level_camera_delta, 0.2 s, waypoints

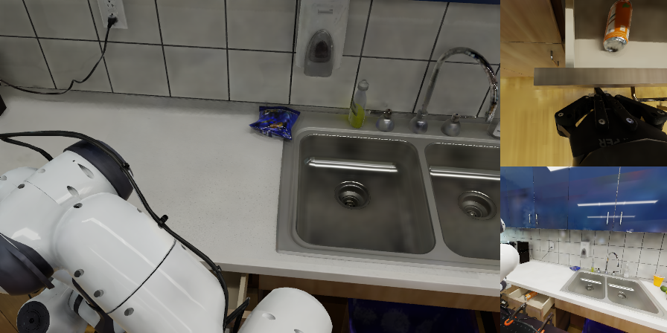R -347 1111 516, 13 90 41, 99 -10 -11, 0. Camera 1177, 0 72 69, 100 0 0

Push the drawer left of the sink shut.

R502503560508499501500
